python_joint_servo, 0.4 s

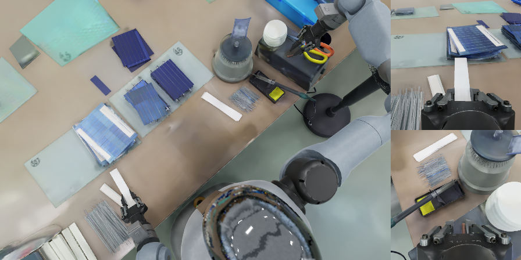R joints -131 5 94 65 25 11 -85, 326 -628 151, 15 36 -92, 93 -37 0, 22. L joints 106 -50 -17 -136 -34 19 -32, 327 194 49, 81 -10 -58, -12 -99 0, 29. Camera 110 41 1176, 21 -17 -96, -64 -77 0
right.servo_j([-2.283, 0.080, 1.641, 1.133, 0.442, 0.185, -1.491])
right.gripper.move(0.022)
left.servo_j([1.848, -0.866, -0.293, -2.375, -0.587, 0.330, -0.558])
left.gripper.move(0.029)

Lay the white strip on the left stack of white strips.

right.servo_j([-2.300, 0.028, 1.617, 1.036, 0.450, 0.225, -1.481])
left.servo_j([1.843, -0.920, -0.273, -2.375, -0.573, 0.336, -0.617])
left.gripper.move(0.018)
